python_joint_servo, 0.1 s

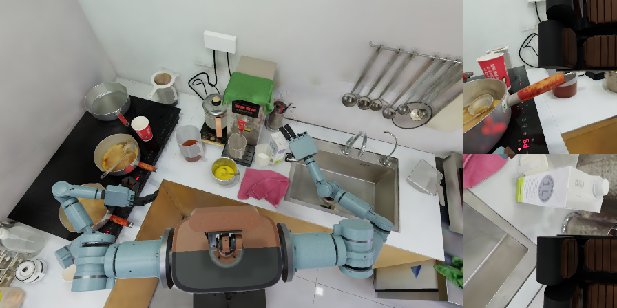R joints 125 -48 24 83 -85 -33 -56, 517 -333 226, 21 -7 -98, -97 10 -21, 139, tips -79 -45 123, -123 -200 95, -98 -214 90, -14 -82 62, 5 -92 53. L joints -93 -52 -125 79 -103 -131 -17, 355 423 216, 92 2 -39, 2 -100 -1, 147, tips -81 47 121, -118 210 87, -92 222 82, -12 82 61, 8 92 53. Camera -99 -3 1329, 48 -3 -88, -5 -100 1
right.servo_j([2.177, -0.832, 0.427, 1.455, -1.481, -0.570, -0.972])
right.gripper.move(0.139)
right.move_thumb(-0.079, -0.045, 0.123)
right.move_index(-0.123, -0.200, 0.095)
right.move_middle(-0.098, -0.214, 0.090)
right.move_ring(-0.014, -0.082, 0.062)
right.move_little(0.005, -0.092, 0.053)
left.servo_j([-1.627, -0.901, -2.190, 1.383, -1.802, -2.295, -0.299])
left.gripper.move(0.147)
left.move_thumb(-0.081, 0.047, 0.121)
left.move_index(-0.118, 0.210, 0.087)
left.move_middle(-0.092, 0.222, 0.082)
left.move_ring(-0.012, 0.082, 0.061)
left.move_little(0.008, 0.092, 0.053)

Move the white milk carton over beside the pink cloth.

right.servo_j([2.445, -0.837, 0.286, 1.254, -1.740, -0.367, -0.609])
right.gripper.move(0.140)
right.move_thumb(-0.078, -0.045, 0.123)
right.move_index(-0.123, -0.201, 0.095)
